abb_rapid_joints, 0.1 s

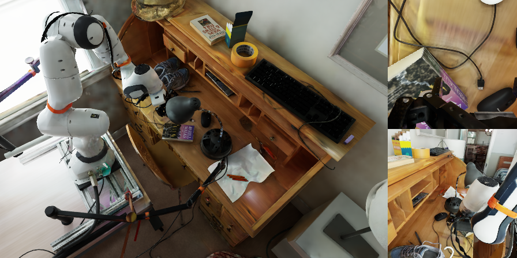R joints 55 28 -28 -150 51 187 50, 442 61 262, 28 -18 -94, 91 35 20, 89. Camera 85 -674 1446, 28 42 -86, 83 -56 0
MoveAbsJ [55.4,27.9,-27.9,-150.3,51.3,187.0,49.9], vmax, fine, tool0;
g_MoveTo 88.7;

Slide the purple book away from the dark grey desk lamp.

MoveAbsJ [76.2,40.0,-48.8,-147.4,49.9,173.0,60.3], vmax, fine, tool0;
g_MoveTo 88.6;
